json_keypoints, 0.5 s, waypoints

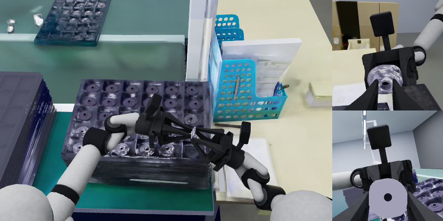R 436 -68 260, 27 87 41, 96 -19 -22, 39. L 442 -44 265, -20 -98 0, -98 20 3, 15. Camera -46 -13 949, 63 3 -77, 4 -100 -1
{"right": {"points": [403.4, -172.6, 211.6, 407.9, -62.2, 266.9, 464.1, -73.7, 253.9]}, "left": {"points": [465.4, 74.0, 265.9, 424.5, -40.2, 266.0, 458.9, -47.1, 264.9]}}

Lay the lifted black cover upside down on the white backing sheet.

{"right": {"points": [403.6, -171.8, 211.6, 410.4, -61.9, 266.5, 461.7, -72.3, 254.6]}, "left": {"points": [465.5, 74.0, 265.6, 417.2, -38.7, 265.8, 466.4, -48.6, 264.2]}}
